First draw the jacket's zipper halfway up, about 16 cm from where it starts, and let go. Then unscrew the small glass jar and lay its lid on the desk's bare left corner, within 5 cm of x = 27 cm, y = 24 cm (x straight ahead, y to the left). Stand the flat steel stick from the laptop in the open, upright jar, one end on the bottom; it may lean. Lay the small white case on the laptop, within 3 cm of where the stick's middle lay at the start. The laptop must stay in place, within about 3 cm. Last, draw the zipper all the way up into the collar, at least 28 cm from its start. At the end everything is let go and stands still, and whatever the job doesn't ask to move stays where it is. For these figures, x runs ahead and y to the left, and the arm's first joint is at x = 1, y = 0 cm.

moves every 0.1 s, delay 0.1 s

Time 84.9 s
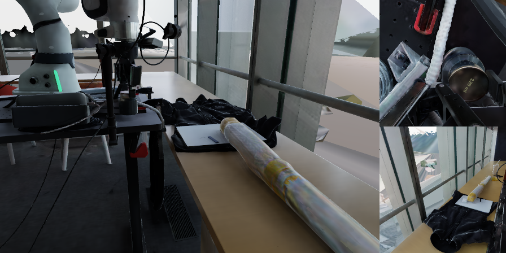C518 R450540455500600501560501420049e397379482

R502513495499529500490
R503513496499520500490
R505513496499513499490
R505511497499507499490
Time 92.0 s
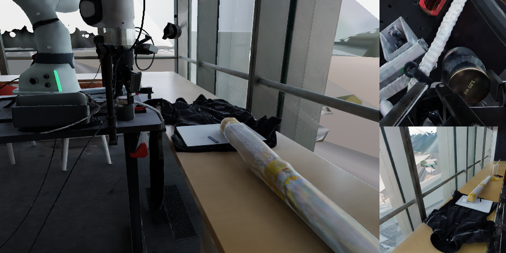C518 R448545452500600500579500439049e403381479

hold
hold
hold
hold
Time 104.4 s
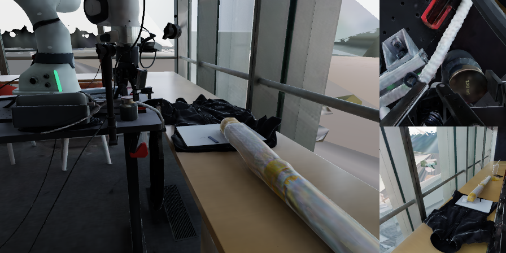C518 R452543455501600500582499443048e402381481

R500502498500497501490
R500502498500497501490
R500502498
R500502498
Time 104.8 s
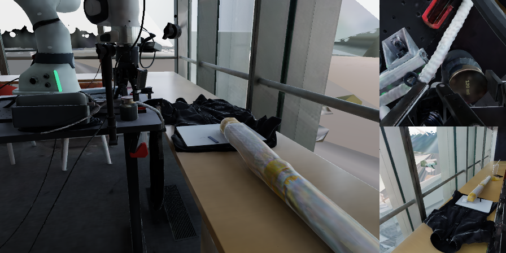C518 R452543455501600500583499444048e402381481

R501502498
R501502498
R501501498
R501501498
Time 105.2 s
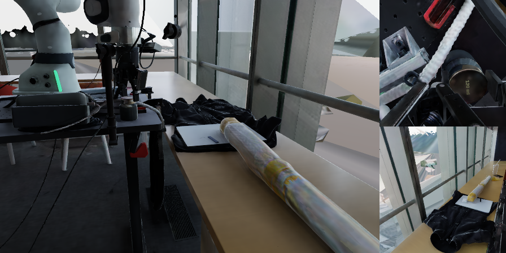C518 R452543455500600500584500446048e402381481

R501501498
hold
R500500499500500500514
R500500500500500500511
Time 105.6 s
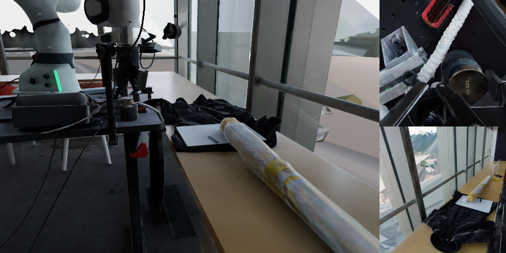C518 R452544455500600500584500446048e403381481

R499500500500509500511
R500500499500519500506
R501499499500532500500
R502498499500541500500
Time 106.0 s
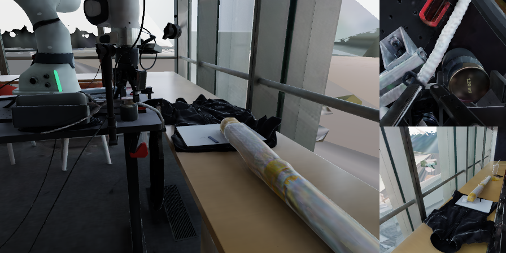C518 R451544454500600500578500438060e403381480

R503497501500544500500
R503497503501544500500
R504496504501538499500
R504496505501533499500
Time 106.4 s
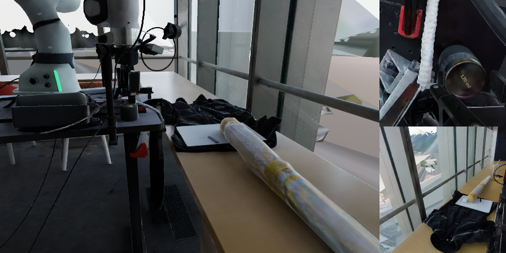C518 R451544452499600500548500412060e404381480

R504497506500523499500
R503497507500514499500
R503497507501508499500
R503497507501505499500
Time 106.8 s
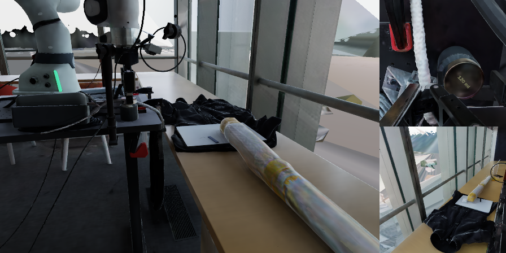C518 R451544452499600500530500405060e404381480

R503497506501505499500
R503497507501504499500
R503497506500503500500
R502497505
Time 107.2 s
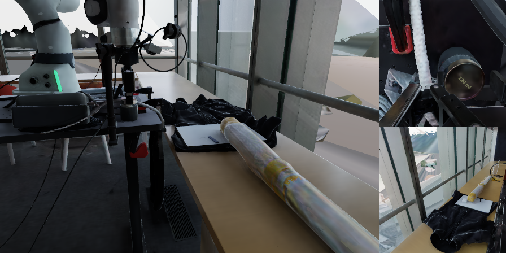C518 R451544452500600500527500404060e404381480

R501497503
R500497501
R499497499
R499497499
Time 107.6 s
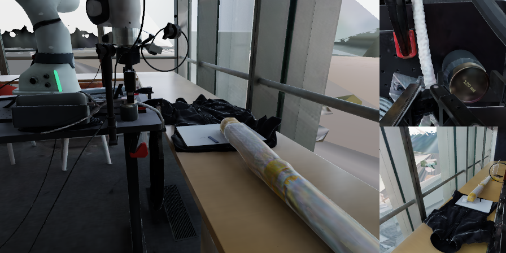C518 R452544454500600500525500403060e404381481

R499498499
hold
hold
hold
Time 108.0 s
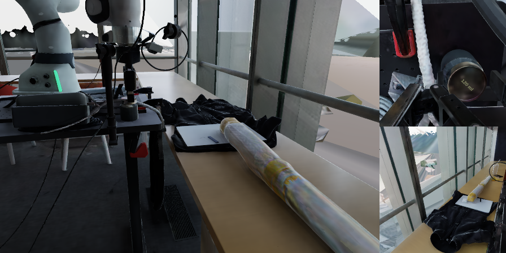C518 R452543453500600500526500403060e403381481

hold
hold
hold
hold
hold
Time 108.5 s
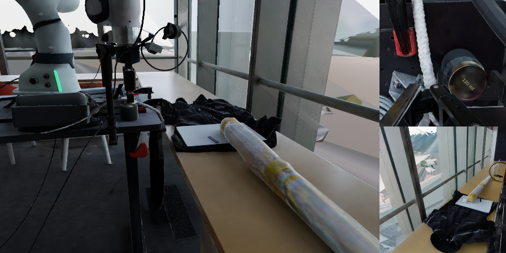C518 R452543453499600500526500403060e403381481

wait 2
R501500499500500499460
R501500499500500499460
R501500499500500499460
R500500499500500499460
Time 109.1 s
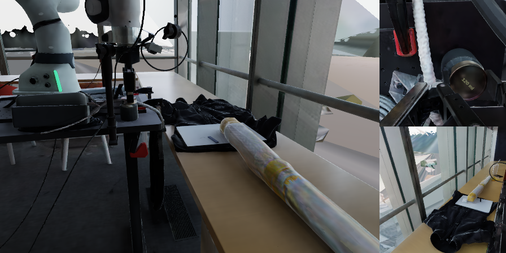C518 R452543453499600500526500403047e403381481

R500500500500500499460
R501500500500500499460
hold
hold
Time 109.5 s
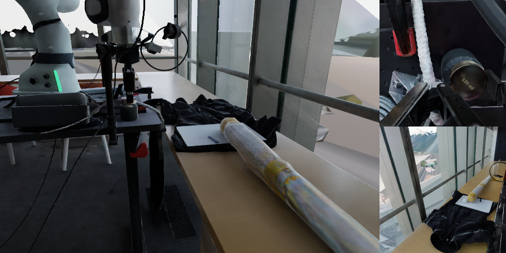C518 R452543453500600500525500403047e403381481

hold
hold
hold
hold
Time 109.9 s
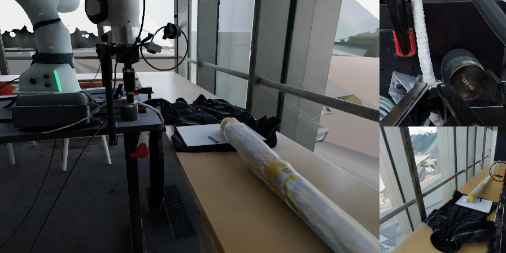C518 R452543453500600500525500403047e403381481

R496503502501500501490
R492507503501500503490
R489509504501500504490
R485512506502500505490
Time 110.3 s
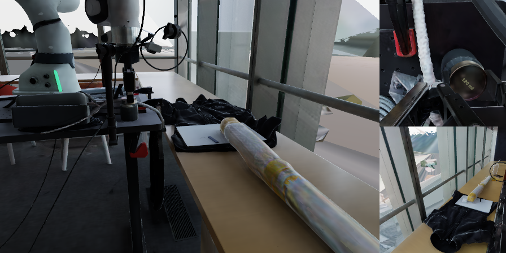C518 R452543453500600500526500403047e403381481

R484513507502499505490
R483514507502498505490
R483514507502490505490
R483514507502483505490
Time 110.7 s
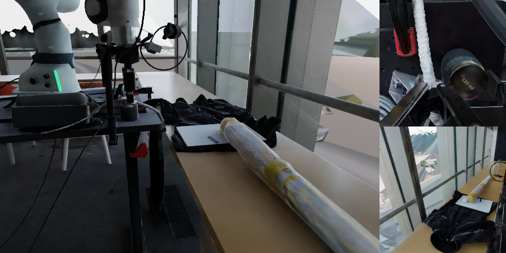C518 R452543453500600500526500403047e403381481

R483514507502474505490
R483514507502468505490
R483514506502476505490
R484514505502485505490
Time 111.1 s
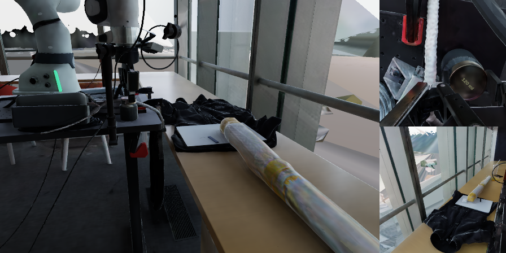C518 R451543454501600501549500413047e402381481

R485514504501492505490
R486514504501496505490
R486514504501497505490
R486514504501498505490
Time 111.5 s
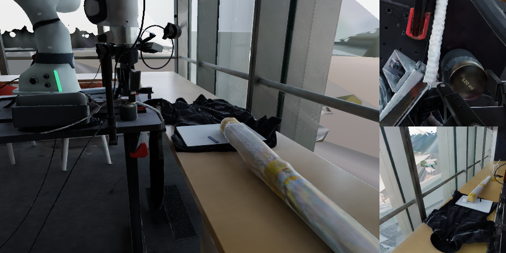C518 R451543454501600501556501417047e402381481

R486514504501498505490
R486514504501498505490
R486514504501498505490
R486514504501498505490
R486514504501498505490
R486514504501499505490
R486514504501499505490
R486514504501499505490
R490510502501499504490
R495507500500499503490
R499503498500499502490
R503499496499499501490
R503496496499501501490
R503494496499503501490
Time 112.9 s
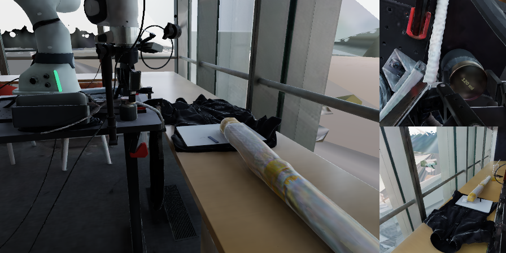C518 R451543454501600501557501418047e402381481

R503492496499512501490
R502492497500519501490
R500493498500524502490
R498495499501527502490
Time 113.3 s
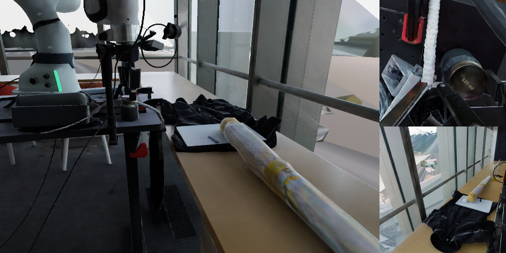C518 R452542454502600500548499412047e401380481

R498496499501522502490
R497498500501517502490
R497499500501511503490
R497499500501507503490
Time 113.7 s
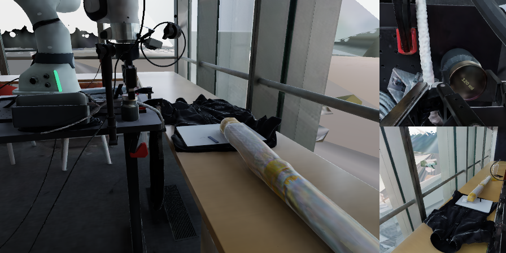C518 R453541453502600500530499405047e399380482

R497499500501504503490
R497499500500503502490
R497499500500503502490
R498499500
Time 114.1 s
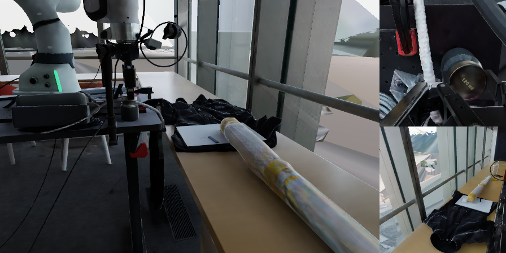C518 R452541453502600500527499404047e399380482

hold
hold
hold
R502500501
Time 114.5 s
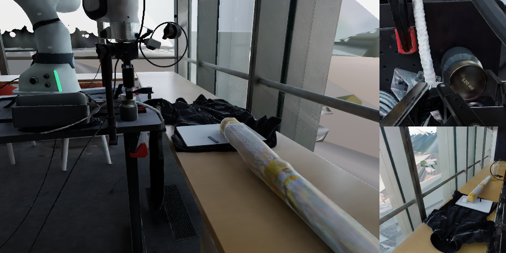C518 R451540453500600500525500403047e398380482

R502501501
R502501501
hold
hold
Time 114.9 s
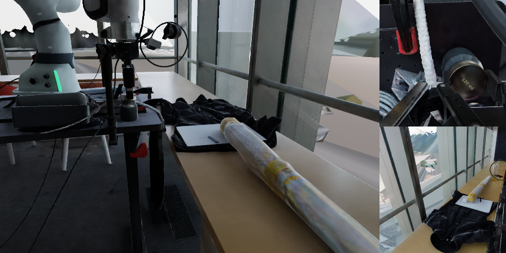C518 R452540454500600500525500403047e398380482

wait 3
R500498499
R500495499
R500494499
R501493500
R505491502
R509490504
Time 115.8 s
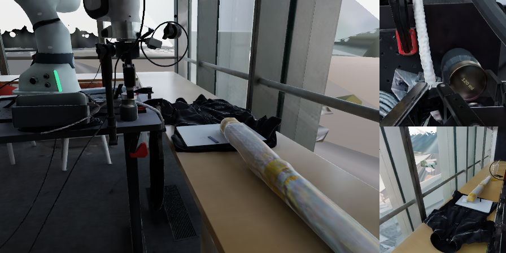C518 R452540453500600500525500403047e398380482

R515486515500493500490
R520483525500487500490
R520481543500474500490
R518479555500464500490
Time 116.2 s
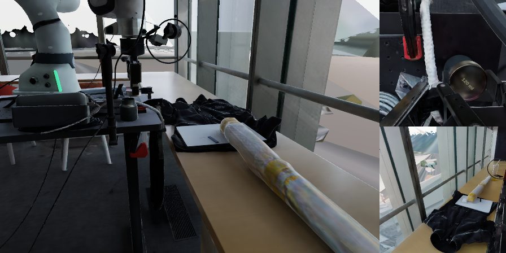C518 R457537457500600500532500405047e396379484

R513480562501454500490
R509481563501448499490
R504485562501446499490
R500489561500445499490
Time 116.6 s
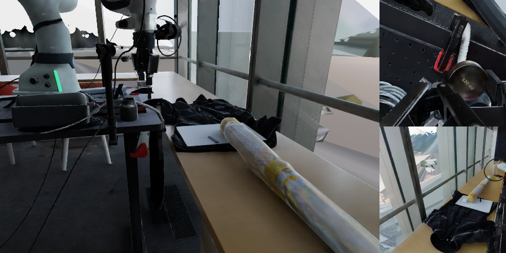C518 R462532475499600500569500428047e391378488

R497493559500445500490
R495496556500444500490
R494498553500444500490
R494499552501444500490
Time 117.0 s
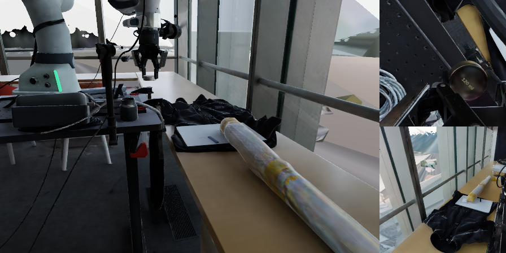C518 R463530494500600500597500474047e388378491

R492499551501443500490
R492499552501443500490
R490500552501444500490
R488501553501444499490
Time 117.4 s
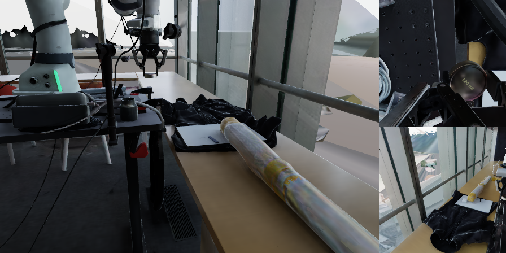C518 R461530509499600500596501529047e388378493

R485502552501444499490
R483503551501444499490
R479505550501444499490
R477506549501444499490
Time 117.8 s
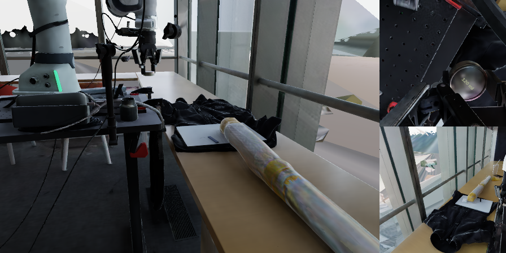C518 R456530525499600499566501575047e387378495

R473508549501444499490
R470509550501444500490
R467510550501444500490
R467510550501444500490
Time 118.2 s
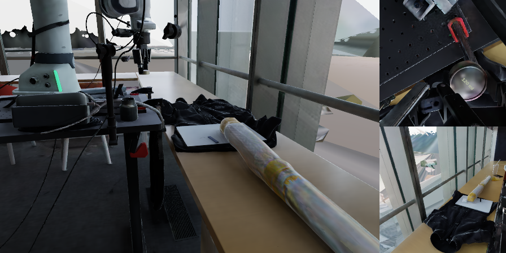C518 R447531540499600499516501599047e387378497

R468510551502444500490
R468510552502444500490
R471528549502448500490
R473547546502451500490
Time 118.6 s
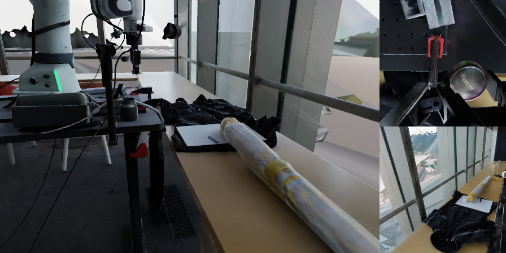C518 R436533554500600499462501593047e389379501

R483562532501466500490
R490572520501480502490
R497563511501491503490
R500550507501497503490
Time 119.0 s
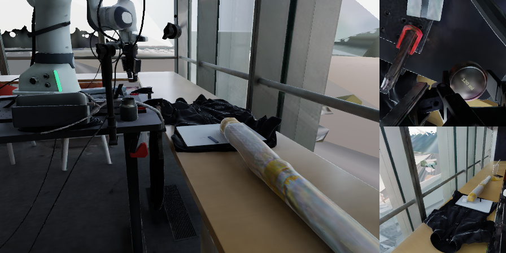C518 R431546562502600499433502575047e400384513

R501534508
R500521509
R500511509
R499505507
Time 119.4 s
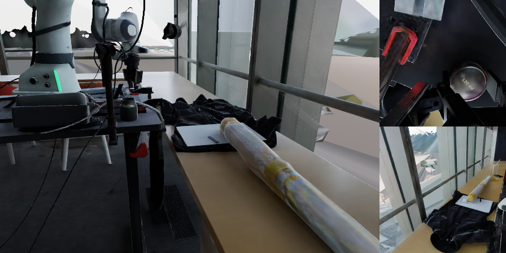C518 R431556562499600498432501574047e409390523

R499502506
R499502505
R498502505
R498502505
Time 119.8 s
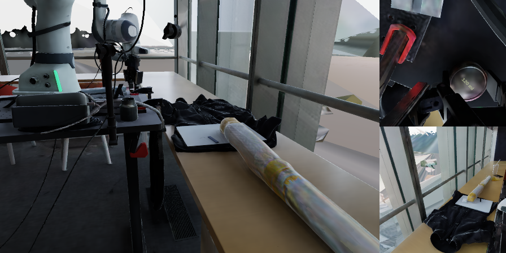C518 R431557562500600498432501574047e409391524

R498502504
R498502502
hold
hold
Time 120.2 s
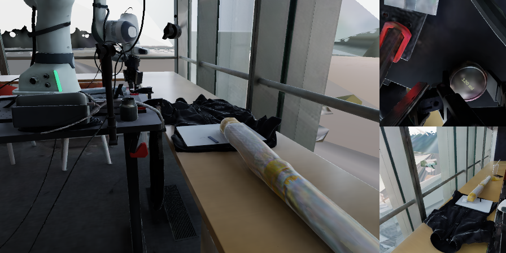C518 R431557564500600500432500573047e410392525

hold
hold
hold
R500499500500500500520
R500499500500500500520
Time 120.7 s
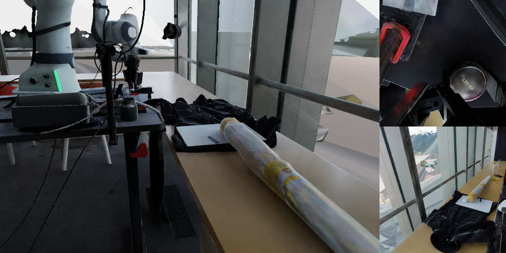C518 R431558564500600500432500573047e410392525

R500499500500500500520
R500499500500500500514
R500499500500500500505
hold
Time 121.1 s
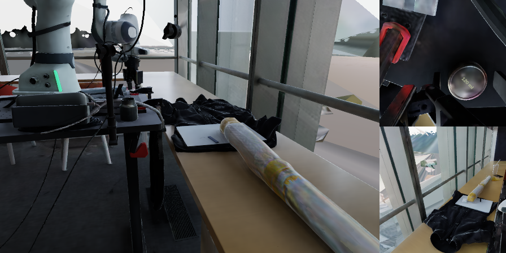C518 R431558564500600500432500573067e410392525

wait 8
R500487500
R500476500
R501456498500501500500
R501439494499503500500
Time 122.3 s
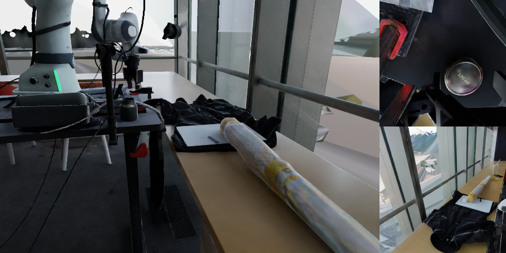C518 R431555565499600501432499574067e408390522

R518434477498510499500
R534436460498516499500
R552456443498525499500
R561476435499531500500
